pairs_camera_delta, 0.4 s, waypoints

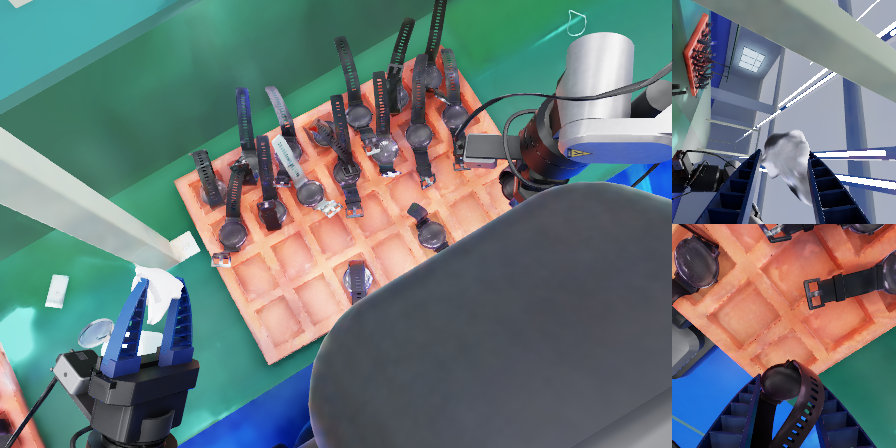R 278 -56 859, 0 24 97, 17 -96 24, 44. L -174 68 567, 20 -98 -4, -48 -6 -88, 43. Camera 897, 0 -22 -97

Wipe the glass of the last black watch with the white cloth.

R: position x=+1 y=-22 z=-87 rotation rx=+0.7 ry=-0.2 rz=-0.6 grip=-44 | L: position x=+0 y=+0 z=-1 rotation rx=+0.5 ry=+0.3 rz=+0.3 grip=-43
